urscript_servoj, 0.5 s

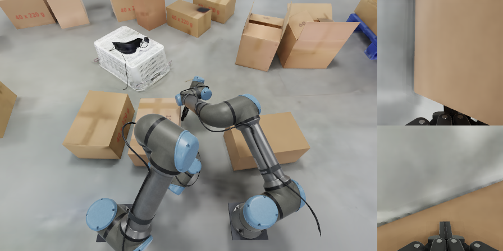R joints -66 -158 -53 -76 122 118, 689 8 72, -46 36 -81, -86 5 51, 0. L joints -127 -134 -134 13 119 -125, 366 23 78, 48 27 -83, 87 -4 49, 0. Camera -153 -23 1222, 56 -1 -83, -1 -100 0
servoj([-1.1524, -2.7646, -0.9249, -1.3215, 2.1274, 2.0566]) # right
rq_move(255) # right
servoj([-2.2190, -2.3441, -2.3442, 0.2336, 2.0751, -2.1823]) # left
rq_move(254) # left

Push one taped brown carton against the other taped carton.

servoj([-1.1415, -2.7589, -0.9171, -1.3189, 2.1409, 2.0617]) # right
servoj([-2.2063, -2.3328, -2.3587, 0.2486, 2.0792, -2.1688]) # left
rq_move(255) # left
